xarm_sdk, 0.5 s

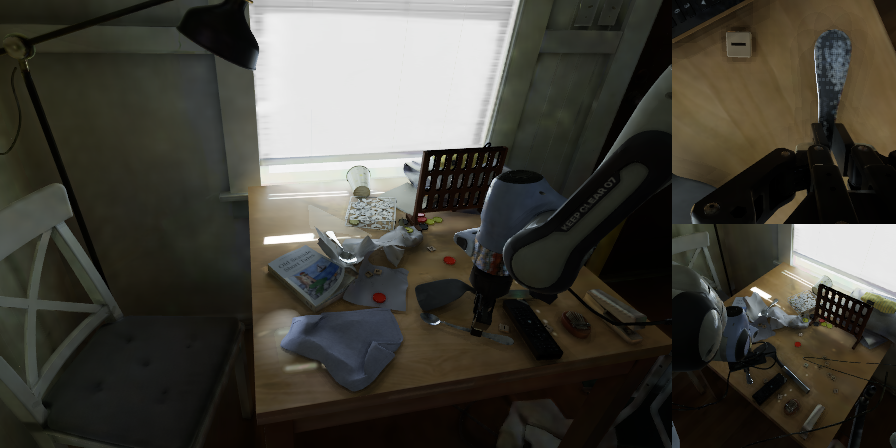R 462 -25 44, -2 0 -100, -41 91 0, 12. Camera 282 607 646, 58 -62 -53, -72 -70 3
arm.set_servo_cartesian([462.2, -24.9, 44.1, 179.7, -1.1, -155.8])
arm.set_gripper_position(118)

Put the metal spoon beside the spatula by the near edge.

arm.set_servo_cartesian([454.0, -21.2, 23.3, 179.9, 0.0, -154.4])
arm.set_gripper_position(0)
